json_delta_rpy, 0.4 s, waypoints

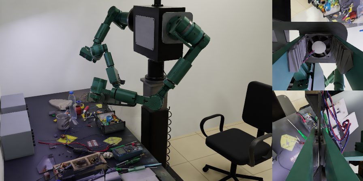R 246 60 333, -9 51 -86, 47 78 41, 4. L 312 53 321, -48 -77 -41, 84 -54 3, 38. Base. Camera 775 1422 900, -40 -85 -34, -91 42 0

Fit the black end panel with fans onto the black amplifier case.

{"right": {"position": {"x": -3.0, "y": -5.9, "z": 18.0}, "rotation": {"roll": -11.8, "pitch": 8.3, "yaw": 0.2}, "grip": 0.00}, "left": {"position": {"x": -5.1, "y": -8.3, "z": 10.4}, "rotation": {"roll": -12.1, "pitch": 8.5, "yaw": 0.2}, "grip": 0.00}}
